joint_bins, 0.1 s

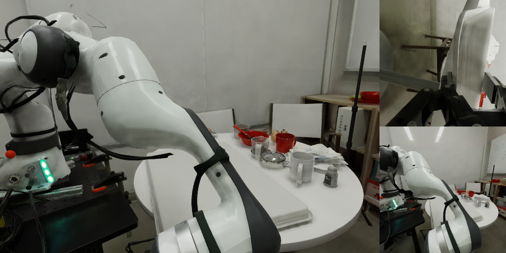R joints -62 76 -15 -71 52 78 -76, 294 -393 21, 38 86 -35, 10 34 93, 42. Camera 63 -800 459, 50 82 -28, 84 -53 -5

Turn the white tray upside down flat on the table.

128 128 128 128 127 128 128 1
